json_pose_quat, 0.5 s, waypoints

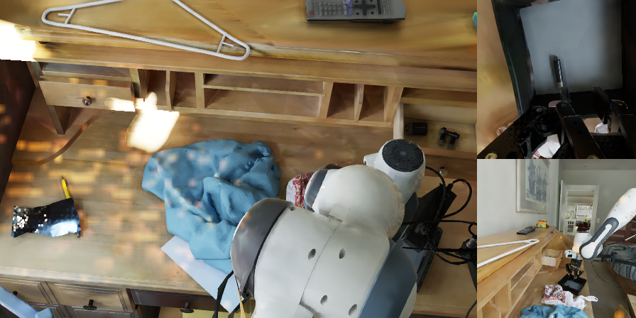R 528 -143 96, 14 -6 -99, -93 34 -15, 26. Camera -188 -26 1352, 54 14 -83, 26 -97 0
{"arm": {"position": [0.528, -0.143, 0.096], "rotation": [0.041, -0.569, 0.819, -0.066], "gripper": 0.026}}

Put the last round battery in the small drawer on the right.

{"arm": {"position": [0.544, -0.148, 0.068], "rotation": [0.044, -0.585, 0.808, -0.061]}}
